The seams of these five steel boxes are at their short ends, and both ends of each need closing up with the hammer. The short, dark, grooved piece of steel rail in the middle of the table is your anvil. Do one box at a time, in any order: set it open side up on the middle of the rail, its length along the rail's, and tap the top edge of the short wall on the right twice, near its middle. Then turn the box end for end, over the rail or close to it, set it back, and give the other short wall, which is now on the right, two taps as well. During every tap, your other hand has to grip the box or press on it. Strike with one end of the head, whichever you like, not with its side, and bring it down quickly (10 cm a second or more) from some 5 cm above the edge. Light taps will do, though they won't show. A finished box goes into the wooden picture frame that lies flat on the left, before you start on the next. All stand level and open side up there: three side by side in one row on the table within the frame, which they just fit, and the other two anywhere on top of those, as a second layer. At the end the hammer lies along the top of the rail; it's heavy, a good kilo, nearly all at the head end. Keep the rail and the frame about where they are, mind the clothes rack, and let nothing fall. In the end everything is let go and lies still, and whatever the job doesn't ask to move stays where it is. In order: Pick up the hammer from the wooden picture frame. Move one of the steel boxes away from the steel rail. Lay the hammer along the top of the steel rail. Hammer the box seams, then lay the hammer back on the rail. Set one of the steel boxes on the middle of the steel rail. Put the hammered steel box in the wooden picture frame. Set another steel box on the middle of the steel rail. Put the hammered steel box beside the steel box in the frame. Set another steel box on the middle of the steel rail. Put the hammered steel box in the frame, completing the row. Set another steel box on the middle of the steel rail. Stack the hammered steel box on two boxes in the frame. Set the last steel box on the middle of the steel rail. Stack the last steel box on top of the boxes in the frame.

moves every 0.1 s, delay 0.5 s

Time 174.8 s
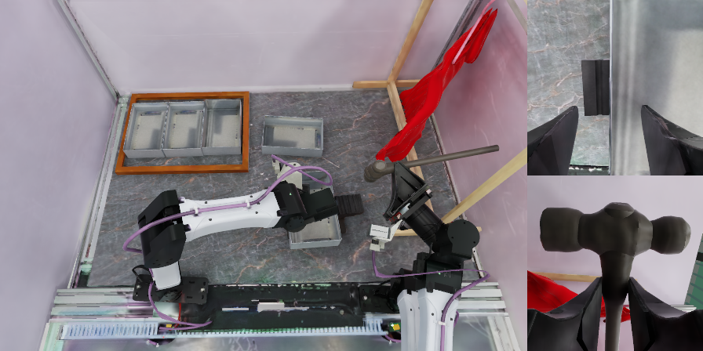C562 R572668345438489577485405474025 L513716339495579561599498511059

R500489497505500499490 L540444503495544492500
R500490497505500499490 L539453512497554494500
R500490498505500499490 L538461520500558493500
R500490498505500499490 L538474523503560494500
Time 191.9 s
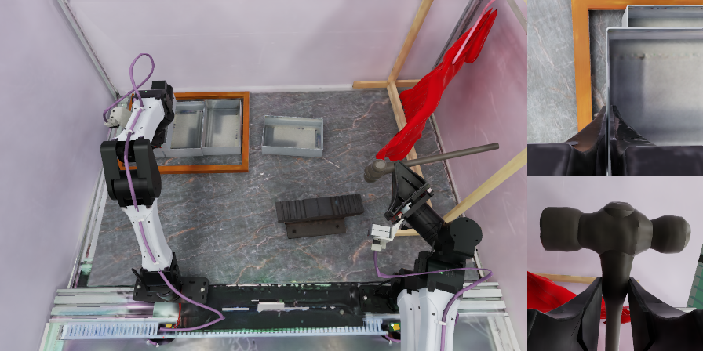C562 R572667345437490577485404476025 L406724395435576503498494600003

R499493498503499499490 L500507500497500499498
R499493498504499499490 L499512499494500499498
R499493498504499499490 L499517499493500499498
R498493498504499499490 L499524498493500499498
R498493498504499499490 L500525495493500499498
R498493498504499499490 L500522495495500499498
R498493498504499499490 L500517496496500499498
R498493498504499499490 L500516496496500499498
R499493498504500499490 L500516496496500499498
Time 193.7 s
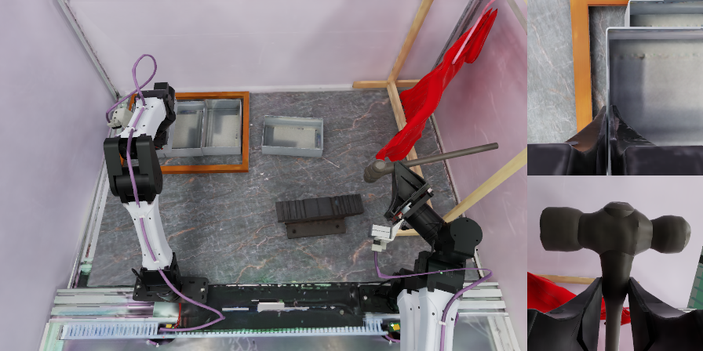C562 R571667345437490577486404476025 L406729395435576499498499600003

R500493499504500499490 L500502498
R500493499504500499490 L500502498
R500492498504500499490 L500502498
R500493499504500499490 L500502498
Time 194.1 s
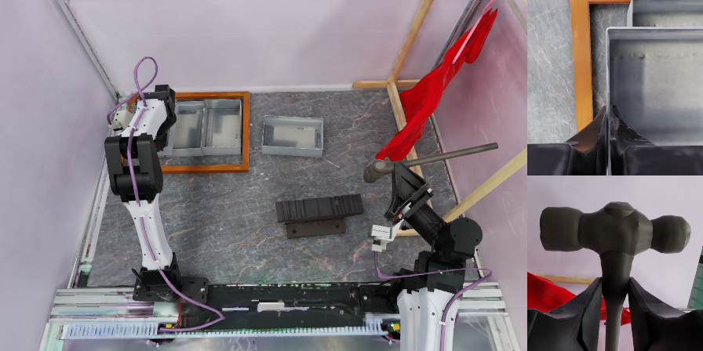C562 R571667345436490576486404476025 L406730395435576499498499600003

R500493499504500499490 L500502498
R500493499504500499490 L500502498
R500492498504500499490 L500502498
R500492498504500498490 L500501498
R499492498504500498490 L500502498
R499492498505500499490 L500501498
R499492498505500499490 L500501498
R499492498504500499490 L500501498
R499492498504500499490 L500501498499500500540
R499492498505500499490 L500501498499500500540
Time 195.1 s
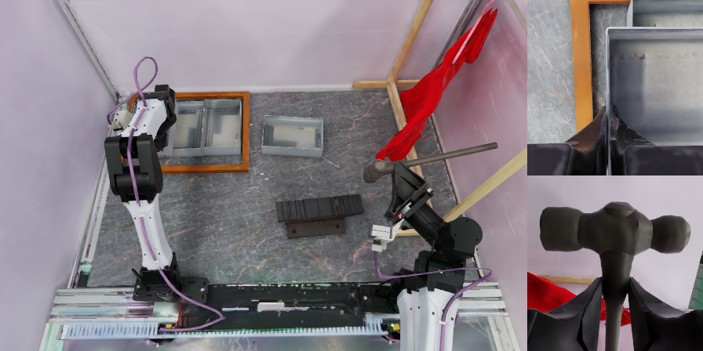C562 R572667345436491576486404476025 L406730395435576499498499600003

R499492498504500499490 L501501498499500500540
R500492498504501499490 L503500498498501500515
R500492498504501499490 L504500498498501500511
R500492498504501499490 L504500498498501500505
R500492498504501499490 L504500498
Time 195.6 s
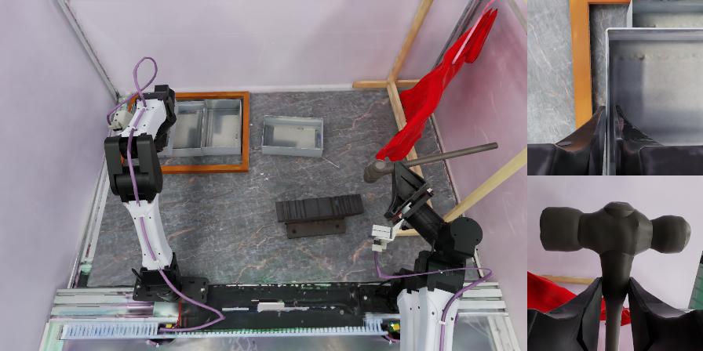C562 R572667345436491576486404476025 L405730395435576499497498600040

R501492499504501499490 L504500499
R502492499504501499490 L503500499
R501493499504501499490 L502491494495502500500
R501492499504501499490 L502483490492504499500
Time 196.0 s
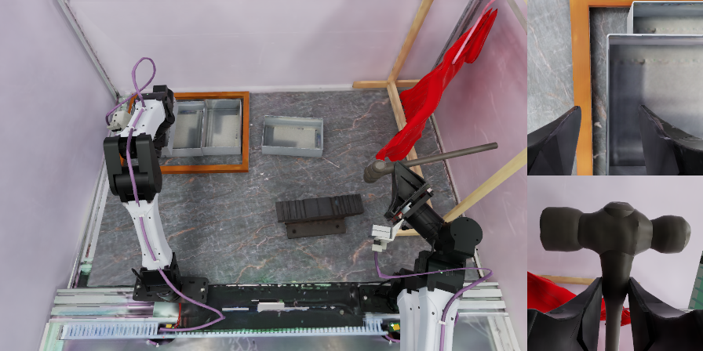C562 R571667345436491576486404476025 L405730395435576499497498600054

R500492499504501499490 L515461508498513498500
R501493499504501499490 L529442527505522498500
R500493498504500498490 L555446535507534497500
R499493498504500498490 L575453535507542496500
R498493498504499498490 L587467531506546496500
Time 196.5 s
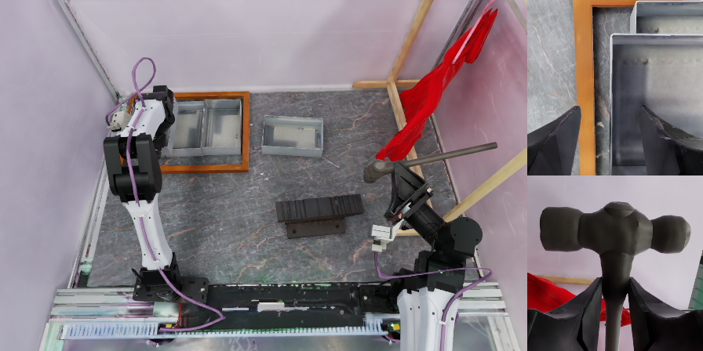C562 R571667345436490576486404476025 L405729394436576497497502600054

R498493498504499498490 L589477532506548496500
R499493498504499498490 L587487532506548497500
R498493497504499498490 L587492533507548497500
R498492497504499498490 L588491534509548497500
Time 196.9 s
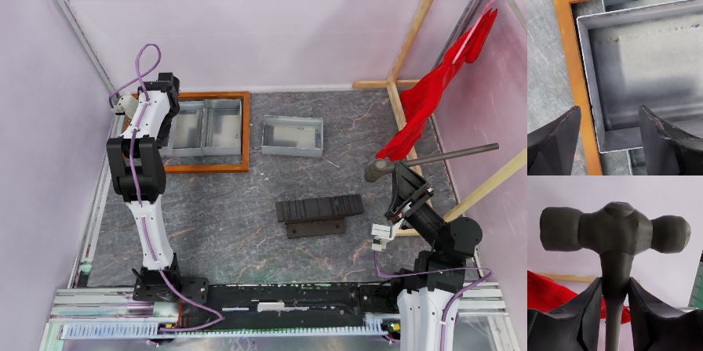C562 R572667345437490577486404476025 L417719401438577513523502597054

R498492497504499498490 L590489536511548496500
R498493498504499499490 L591490536512549496500
R498493497504499499490 L592493535512549497500
R498493497504499499490 L590500534512548498500
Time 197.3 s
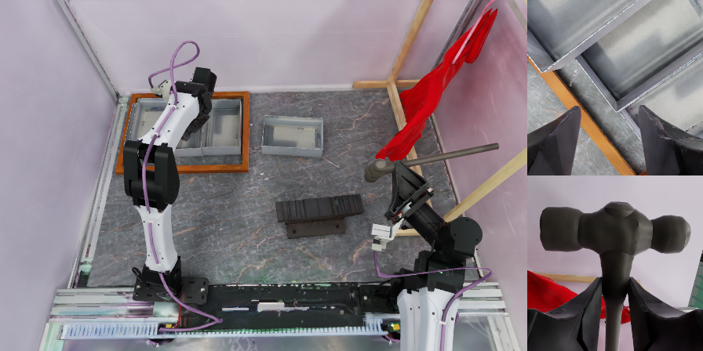C562 R572667345437490577485404476025 L444717408452579539565502576054

R498493498503499499490 L590506532512546498500
R499494498503499499490 L577509531512538497500
R499493498503500499490 L566505530513530496500
R499492498504500499490 L545503526512519495500
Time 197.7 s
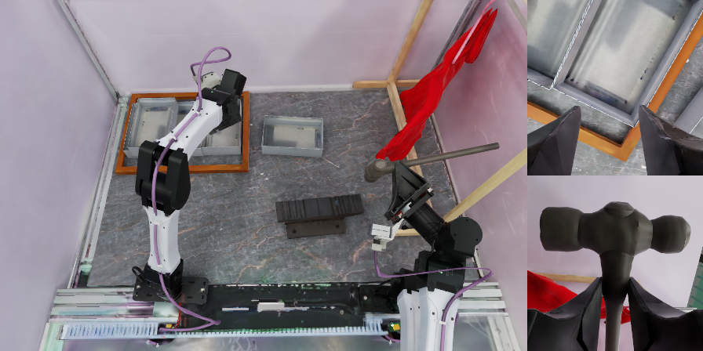C562 R572667345437490577485404476025 L473717415480577561594497534054

R500493499504501499490 L531503522510511494500
R500494499503501499490 L519501516508506495500
R500493499503501499490 L513503510505504496500
R501493499503501499490 L511502507504504496500
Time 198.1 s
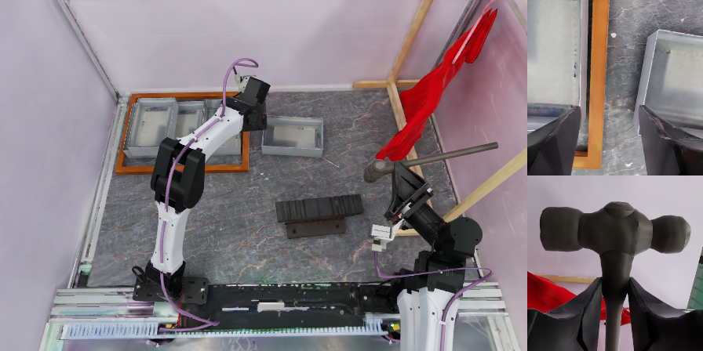C562 R571667345436491576485404476025 L490726418499576565600499502054

R502495500 L510501506503503496500
R501496500 L511499506503503496500
R501497500 L511497507504503496500
R501497500 L511496507504503495500
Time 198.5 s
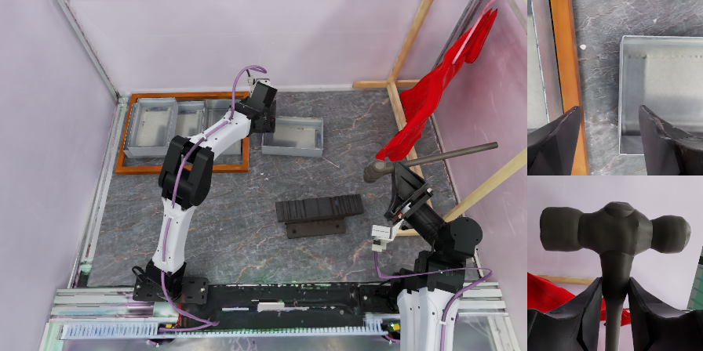C562 R571666345436490576485404475025 L494729421504574567600499495054

R501497500 L511495507504503495500
R500497500 L510496506504503496500
R500497500 L507497505503502497500
R501497500 L505498503
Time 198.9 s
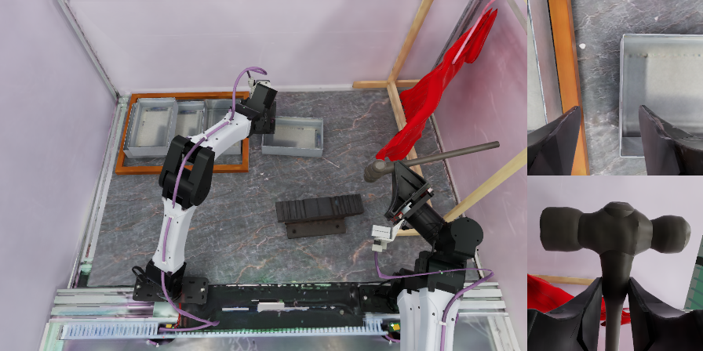C562 R571666345436490576485405474025 L494730420504574567600499495054

R501497500 L503498501
R501497500
R500497500
R500497499
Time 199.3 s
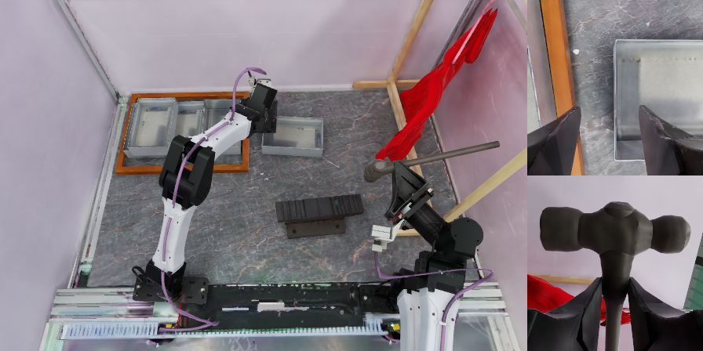C562 R571666345436490576484405474025 L496729422508572569600496493054

R500497499
R500497499
R499497499
R499497499 L499513499497500502500
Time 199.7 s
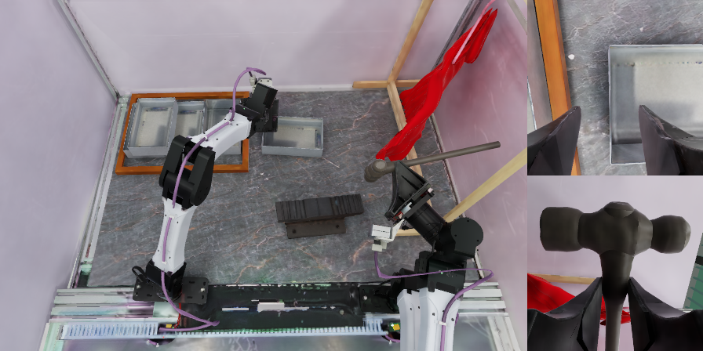C562 R571666345437490577484405474025 L497729422509571569600495492054

R499497499 L499525499495500503500
R500497499 L500535499494500504500
R500497499 L500538499494500504500
R500497500 L500525501496500503500
R499497499 L501511503
R499497499 L502499505
R499497499 L502493506
R500497500 L502493506
